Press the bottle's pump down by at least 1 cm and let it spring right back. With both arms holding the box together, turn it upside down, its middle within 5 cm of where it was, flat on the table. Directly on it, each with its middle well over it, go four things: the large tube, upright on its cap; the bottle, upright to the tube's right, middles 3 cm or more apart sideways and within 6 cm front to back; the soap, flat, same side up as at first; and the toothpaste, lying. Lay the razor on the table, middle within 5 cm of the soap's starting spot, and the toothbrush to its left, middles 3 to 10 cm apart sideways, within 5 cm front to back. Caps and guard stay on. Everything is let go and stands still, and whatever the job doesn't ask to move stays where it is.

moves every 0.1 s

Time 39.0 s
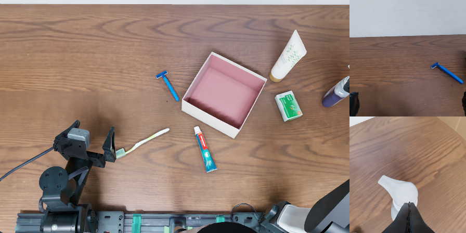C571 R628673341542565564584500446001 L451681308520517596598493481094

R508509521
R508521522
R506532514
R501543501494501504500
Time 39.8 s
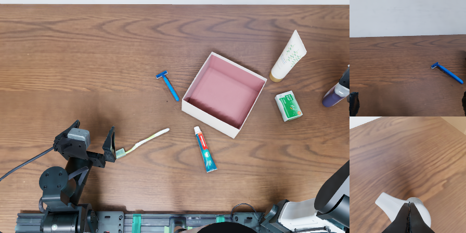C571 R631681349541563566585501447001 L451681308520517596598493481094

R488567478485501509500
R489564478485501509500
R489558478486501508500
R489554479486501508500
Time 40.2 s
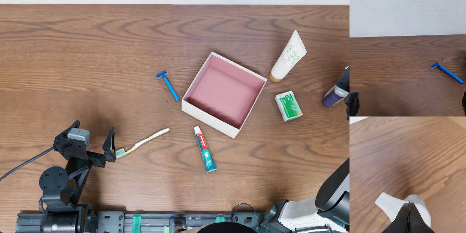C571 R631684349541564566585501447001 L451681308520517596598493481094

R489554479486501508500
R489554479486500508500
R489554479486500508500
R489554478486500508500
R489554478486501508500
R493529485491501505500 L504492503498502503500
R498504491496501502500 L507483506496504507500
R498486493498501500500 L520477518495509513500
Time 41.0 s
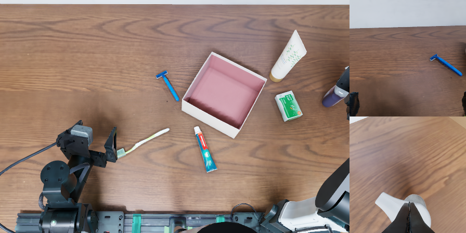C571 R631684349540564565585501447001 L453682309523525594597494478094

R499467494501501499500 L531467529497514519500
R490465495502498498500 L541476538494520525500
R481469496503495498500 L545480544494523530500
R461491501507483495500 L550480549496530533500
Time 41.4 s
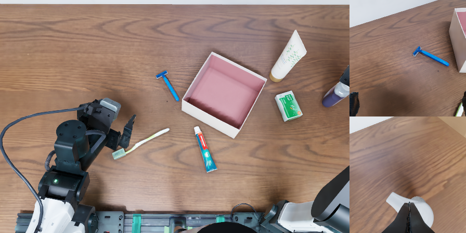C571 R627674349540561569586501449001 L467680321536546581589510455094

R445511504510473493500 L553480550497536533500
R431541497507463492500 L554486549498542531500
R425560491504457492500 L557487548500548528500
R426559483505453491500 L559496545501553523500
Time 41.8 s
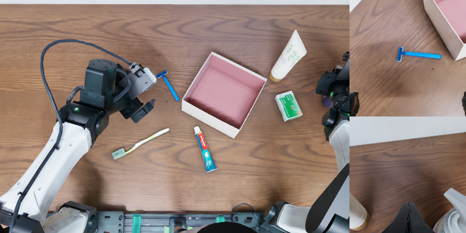C571 R610681351519544588598496481001 L481681337544571555558524422094

R425553478506450490500 L560503544502557519500
R424554470506449490500 L558517541502559513500
R422557463505448491500 L557526539503560509500
R423557456506449491505 L552535534503557503500
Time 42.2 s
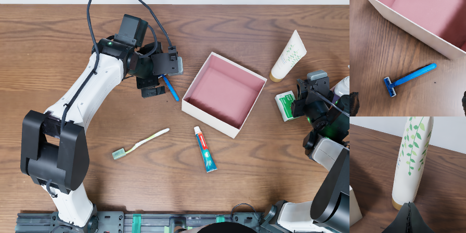C571 R588694346478534591594484529001 L496692351551584517504518402094

R425552452509450491505 L549539531504554499500
R434547454508458493500 L542537527505546495500
R443541458507466495500 L538534524506539493500
R459534468505477497500 L529525517506529492500
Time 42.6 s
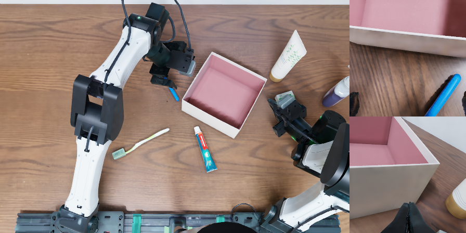C571 R571707337447529580575472560002 L506708360552585491463514408094

R472532475502485499500 L524520512506520492500
R482523480499491501500 L517508506505513493500
R487515483497495502500 L513500502504508494500
R490508485498496502500 L511495501502505495500
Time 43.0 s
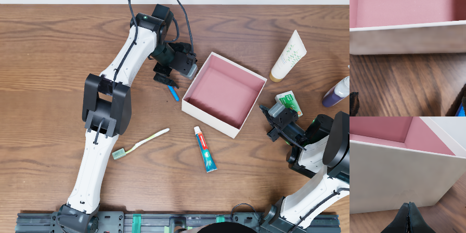C571 R568712335441527576569469565002 L509713362553584488453518414094

R491508486497497502500 L510495500501504495500
R491509486496497502500 L510495500501503495500
R492509486496498502500 L510498499500503496500
R494507489497498502500 L508499499500502497500
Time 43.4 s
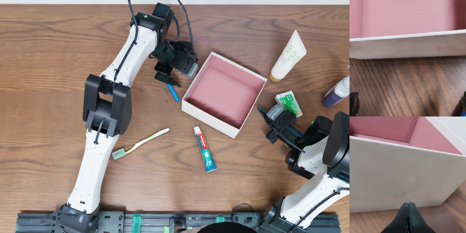C571 R566713332440528575568470566002 L510712362555582488451520415094

R496505493498499502500 L506500499
R498502497 L502500499
R500501498
hold
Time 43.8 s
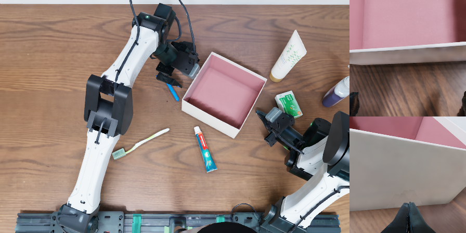C571 R565714331439528574568472568002 L512711362556582487451521415094

hold
hold
hold
hold
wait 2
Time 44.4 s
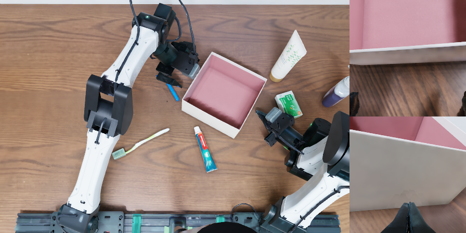C571 R565714331439528574568471567002 L512712362556582487451520415094

R496500501499502500500 L505493495
R493501503498504501500 L511485490500499502500
R490502503497504501500 L518482486
R489504504496504502500 L523479485503500500500
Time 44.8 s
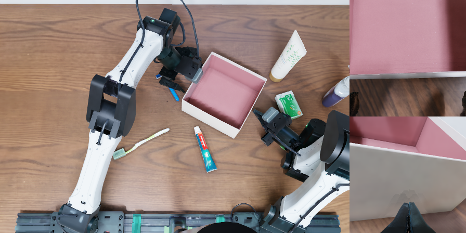C571 R562713331439527574568470567002 L515714358555582483449517416094

R491501504498501502500 L525476485502501496500
R492499503498499502500 L525476485499502494500
R490497502499496502500 L530474480496504491500
R486495501501494502500 L538471474496506488500
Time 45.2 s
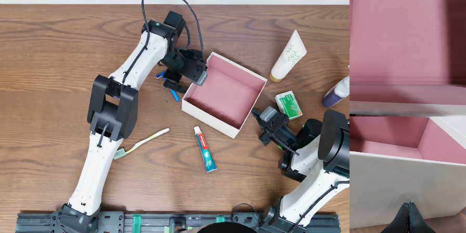C571 R561713331439527575569472567002 L517714356555582484450517415094

R486495501501494502500 L538471476497507488500
R487495501501494502500 L537472476497507488500
R487495501501494501500 L537471476497507488500
R487495501501494501500 L537471476497507488500
R487495501502494501500 L537471476497507488500
R487495501502494501500 L537471476497507488500
R487495501501494501500 L537471476497507488500
R487495501501494501500 L537471476497507488500
R482484497504490503500 L546455464495508483500
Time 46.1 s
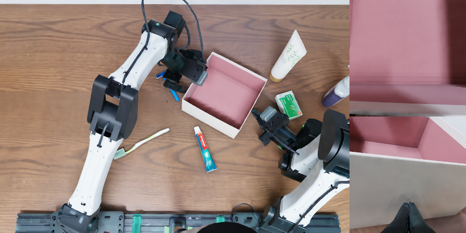C571 R561713331439527575569472567002 L517714356555582484450517415094

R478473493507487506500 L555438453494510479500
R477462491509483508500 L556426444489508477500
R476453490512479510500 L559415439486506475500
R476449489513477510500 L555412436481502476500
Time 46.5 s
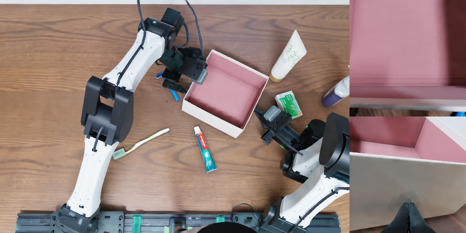C571 R562707331437520575570473567002 L516705353557581485454515412094

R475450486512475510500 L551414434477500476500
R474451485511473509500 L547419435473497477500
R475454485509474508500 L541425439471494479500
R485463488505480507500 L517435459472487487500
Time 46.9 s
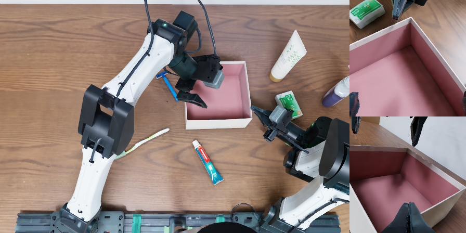C571 R556695327421508561558473577002 L528688335568566468457500409094

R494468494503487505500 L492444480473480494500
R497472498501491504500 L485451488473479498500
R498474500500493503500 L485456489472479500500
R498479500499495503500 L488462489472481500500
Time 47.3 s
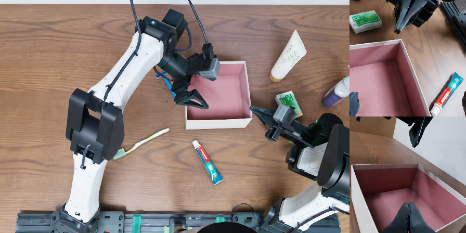C571 R554689325415504553551477583002 L525679330575556465475474407094

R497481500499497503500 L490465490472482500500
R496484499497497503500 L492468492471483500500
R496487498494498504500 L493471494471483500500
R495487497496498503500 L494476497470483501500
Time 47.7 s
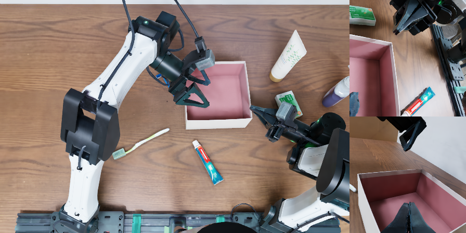C571 R553686324414502550549482585002 L523675328580547462491446416094

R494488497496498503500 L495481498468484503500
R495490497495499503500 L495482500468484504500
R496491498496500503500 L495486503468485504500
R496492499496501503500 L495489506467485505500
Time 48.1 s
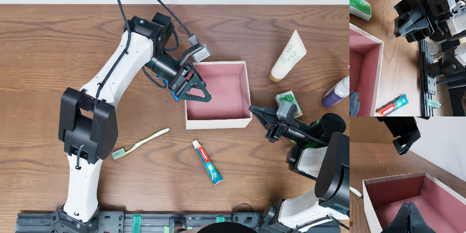C571 R552684323413502549548487587002 L522672328583538460505423436094

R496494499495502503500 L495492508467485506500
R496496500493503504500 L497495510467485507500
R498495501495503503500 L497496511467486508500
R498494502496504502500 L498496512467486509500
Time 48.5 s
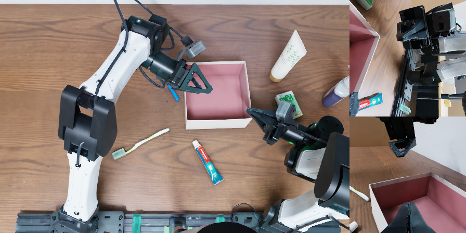C571 R550684322412502548548495588002 L521672329586533460519408465094

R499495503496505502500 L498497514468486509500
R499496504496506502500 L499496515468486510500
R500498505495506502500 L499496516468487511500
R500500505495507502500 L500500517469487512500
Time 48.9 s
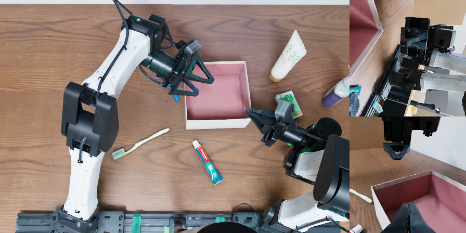C571 R549685321413502550550501587002 L521673331587530461532405498094

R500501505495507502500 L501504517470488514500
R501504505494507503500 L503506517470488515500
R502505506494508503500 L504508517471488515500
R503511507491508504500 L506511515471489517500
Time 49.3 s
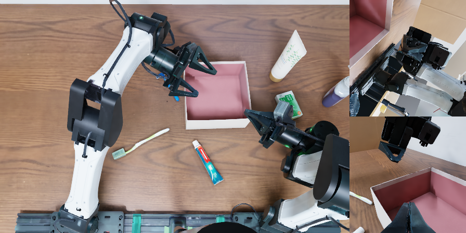C571 R549686321415503553553507584002 L522676335587530461543414529094

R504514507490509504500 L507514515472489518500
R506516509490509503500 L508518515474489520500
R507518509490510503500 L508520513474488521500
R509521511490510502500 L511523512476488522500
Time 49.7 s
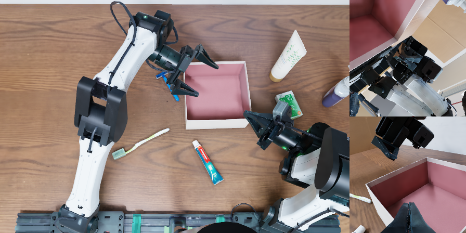C571 R550692322418505558557518580002 L524682340586535462551433554094

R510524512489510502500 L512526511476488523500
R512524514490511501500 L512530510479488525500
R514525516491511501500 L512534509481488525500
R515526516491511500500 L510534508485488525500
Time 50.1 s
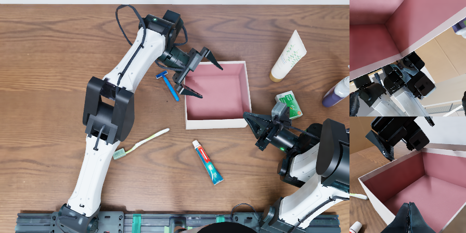C571 R551696323420507559559523577002 L528688342582544463556455570094

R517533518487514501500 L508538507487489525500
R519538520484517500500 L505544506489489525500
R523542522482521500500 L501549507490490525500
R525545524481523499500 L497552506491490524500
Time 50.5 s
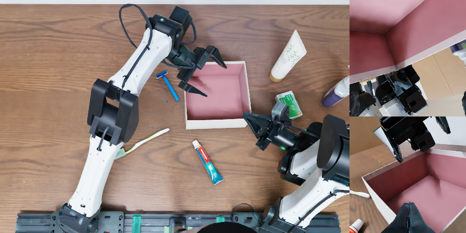C571 R551697323418506556556523580001 L531691345578554467555467577094

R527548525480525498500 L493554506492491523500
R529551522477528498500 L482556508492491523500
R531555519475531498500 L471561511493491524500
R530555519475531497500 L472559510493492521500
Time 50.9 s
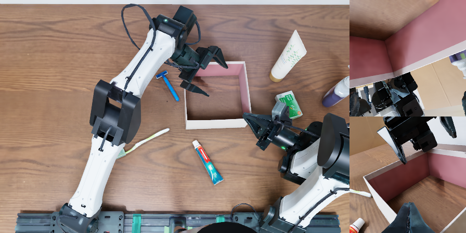C571 R551697323417505555555523580001 L532693345575559469555471578094

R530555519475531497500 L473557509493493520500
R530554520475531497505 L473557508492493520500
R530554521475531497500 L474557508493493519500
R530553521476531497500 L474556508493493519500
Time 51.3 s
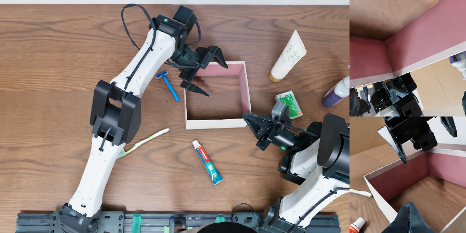C571 R551697322417506555555524580001 L532693346575559470555471579094

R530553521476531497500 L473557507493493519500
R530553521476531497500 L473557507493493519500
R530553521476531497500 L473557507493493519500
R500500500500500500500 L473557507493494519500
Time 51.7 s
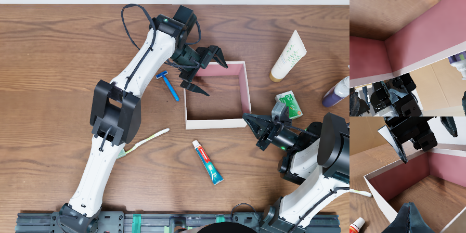C571 R550698322417505555554523581001 L533693346575559470554472579094

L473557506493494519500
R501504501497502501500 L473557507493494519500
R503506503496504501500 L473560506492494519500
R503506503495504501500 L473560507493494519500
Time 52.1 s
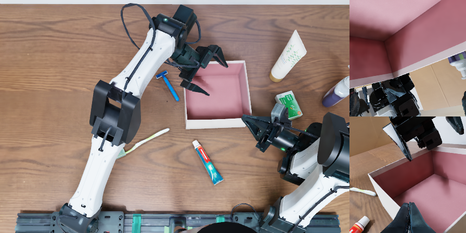C571 R550697321415505553552524582002 L532692346575559470554471579094

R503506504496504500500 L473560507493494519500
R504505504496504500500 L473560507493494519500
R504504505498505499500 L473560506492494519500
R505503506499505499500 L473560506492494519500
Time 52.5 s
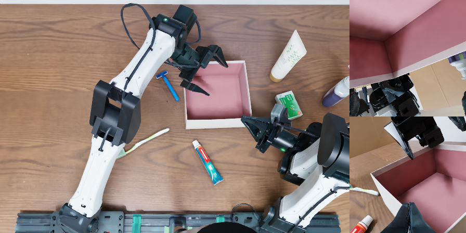C571 R549698320415505552551526582002 L532692346575559470554471579094

R505504507499505499500 L473560506493494519500
R505504507498505499500 L473560507493494519500
R506496506499505499500 L471542504493494518500
R506487506500505499500 L469523502495494518500
R511479508503505496500 L460503500503497513500
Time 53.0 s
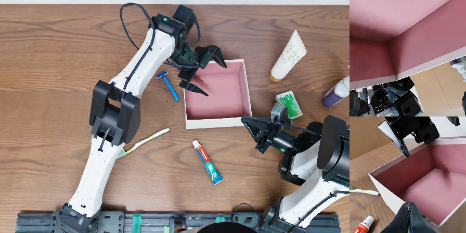C571 R550699320416508554553534578002 L531693345573561470555473579094

R514472509506504495500 L454482498511499507500
R519473512512503491500 L452479499525505498500
R520476514515501490500 L455477503538511490500
R522481518517500487500 L459481502545516487500
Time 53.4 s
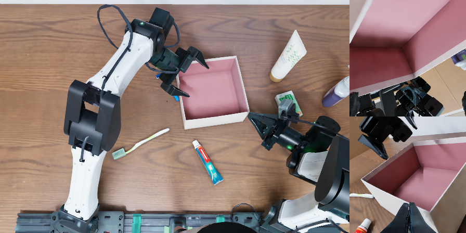C571 R555696323420513558558537572002 L517692345575564481556455569094

R523484522518499485500 L463485499547518486500
R523492539521498474500 L469489497548520485500
R523499556523496464500 L472490496549520485500
R518514560524491459500 L474495497550519486500
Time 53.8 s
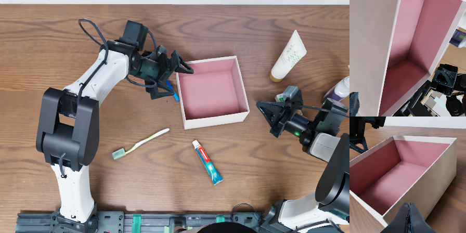C571 R562699334423526559564522574002 L506695345583556498555421529094

R511529556522486458500 L476498497550519487500
R505534538519485465500 L478501497549518488500
R503530527517485472500 L480503497549518489500
R501521517514489483500 L481504497550517490500
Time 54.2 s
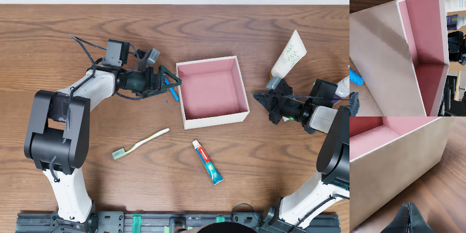C571 R564713343428546551557497582002 L499701345590543508544413478094

R500514513512492490500 L482506497551516491500
R499502511510495495500 L485513496550515492500
R498494510509496498500 L486522495547514493500
R498489510508496500500 L490530493545513494500
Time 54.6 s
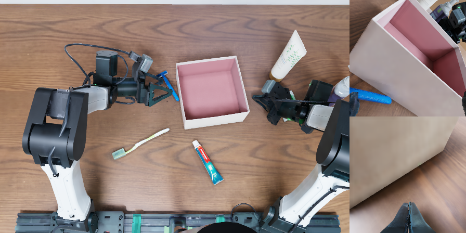C571 R564717344429549551553490584002 L495705346595527516529438427094

R497489509507496501500 L492531493545512495500
R497489508506497502500 L496530493545511496500
R497488509506497502500 L498531494545510496500
R497489507505497502500 L500534495541508497500
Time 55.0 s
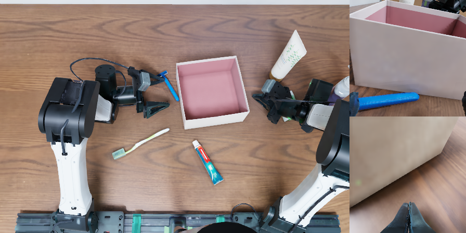C571 R564716345429548551552487584002 L495715346598512515517487402094

R497491505504498502500 L500536495535507498500
R497495502503498502500 L500531499522504499500
R498497501 L500541497505502500500
R500500500500500500500 L500500500500500500500
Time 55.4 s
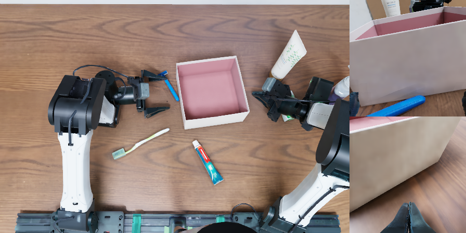C571 R564715346427545552551486585002 L496713345600503509508516402094

R500500500 L500500500500500500500
L498498502
L497498502
L498498502
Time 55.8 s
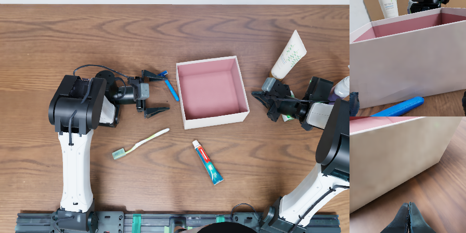C571 R563715346427545551551486585002 L496713345600503508507516402094

L498498502
L498498502
R495497504505498502500 L499495502500495502500
R490493509510496504500 L500492501500493504500
R484494508510494506500 L501488503503491508500
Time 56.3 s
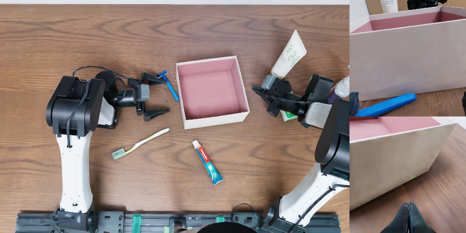C571 R563712351427540555549474583002 L495715343599507510510507401094

R480499504506493509500 L503482507508489512500
R485502498501495508500 L506476508516491515500
R490504494497497507500 L508476509519492518500
R495503494497499505500 L507485508519494517500
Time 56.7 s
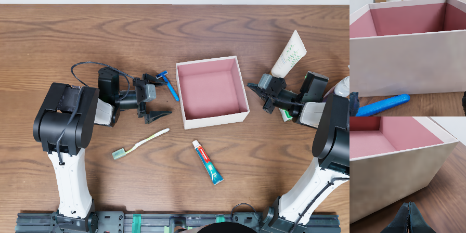C571 R559711353423534554546471584002 L497711341596522516515508401094

R497504494497499504500 L506492508517496516500
R497505493496499503500 L503496509513497511500
R497506493496499503500 L501494510512498507500
R497505494496499503500 L500490510510498504500
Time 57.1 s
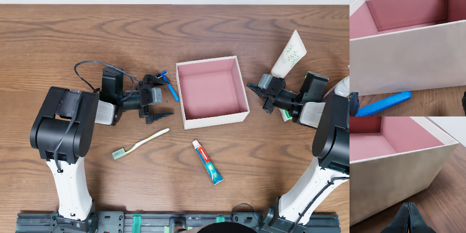C571 R559711352422533553546472584002 L498713341593531520515517403094

R498504495497500502500 L501488509507498502500
R499503496 L502487508506499501500
R499502497 L502486507505499501500
L502488506505499501500
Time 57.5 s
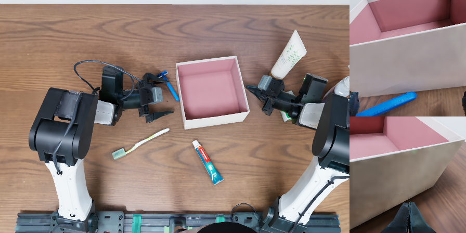C571 R558712351422533552546475585002 L498711342593531522515521403094

L501492505503499500500
L501497503
L500498502
L500499502
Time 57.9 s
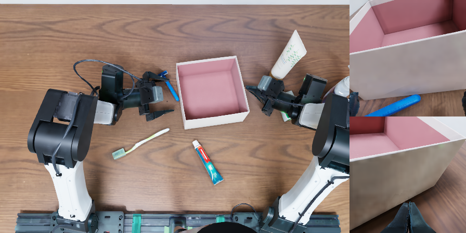C571 R558712351422533552547476585002 L498710342592531523516523404094

L501499501
L501499501
L500499501
hold
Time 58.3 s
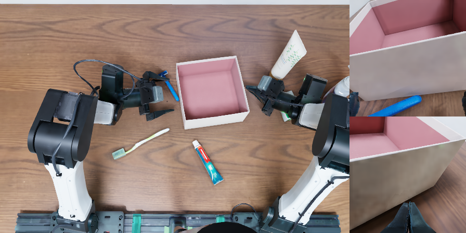C571 R558712351422533553547475585002 L498710342592531523516524404094

hold
R495500499500499499500 L506502502500501499500
R490500497500498499500 L513504504500503499500
R486500496 L518507502
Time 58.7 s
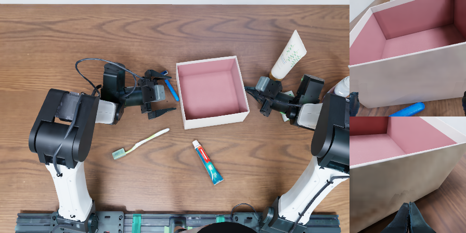C571 R556713350420533551545475586002 L501708344593529522514526405094

R486498497 L518513498497502500500
R485496496500497501500 L514514493496502500500
R484493495499495504500 L511510493496503499500
R479491491500492506500 L513507490497505499500
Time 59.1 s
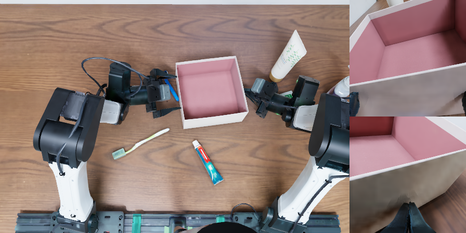C571 R554713349420533551545476586002 L504708344593528522514527405094

R474490487500489507500 L516505488497507498500
R474490487500489507500 L516506488498507498500
R475489487500489507500 L516506488498507498500
R475490487500489507500 L516506488497507498500
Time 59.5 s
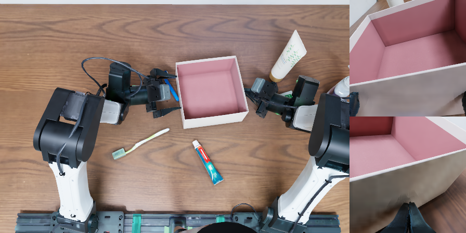C571 R554713349420533551545476586002 L504708344593528522514527405094

R475490487500489507500 L516506488497507499500
R475489487501489507500 L516506488497507499500
R475489487500489507500 L515506488498507499500
R475490487500489507500 L516506488498507499500
R475490487500489507500 L516506488498507499500
R469476481502485511500 L518492485496509497500
R464463475504482514500 L521479483495512494500
R465451475504481516500 L521466483493513492500
R467440475504480517500 L520455483492513489500
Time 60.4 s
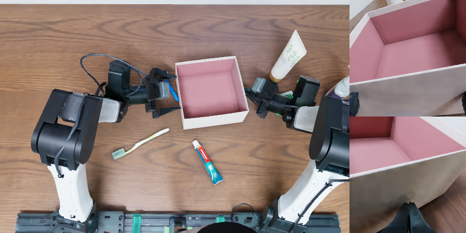C571 R553711348420533550546479586002 L504705343594528519514519403094

R468429474505479519500 L520446483490513487500
R468422475506479520500 L519443483486513486500
R467432479508479518500 L518458485488511490500
R467445481509480517500 L517476486492509493500
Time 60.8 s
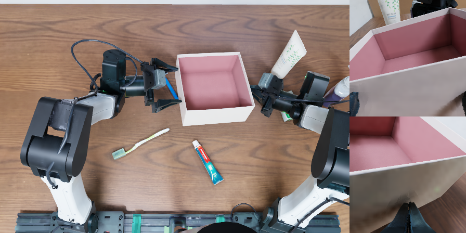C571 R553701346418530548546484588002 L504691342597519513511510401094

R468456483509481515500 L516492486494508497500
R469460482508481514500 L516499486495508498500
R469461482509481514500 L516500486497508498500
R469461483509481513500 L517499486498508498500
